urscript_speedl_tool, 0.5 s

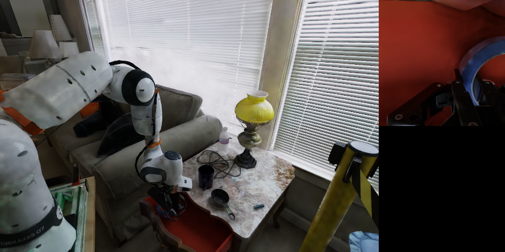R -78 801 629, -3 100 -2, -70 -1 71, 17. Camera 728, 0 45 89, 100 0 0

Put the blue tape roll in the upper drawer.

speedl(in_tool([0.001, 0.000, 0.004, 0.00, -0.01, -0.01]), a=5)
rq_move(140)
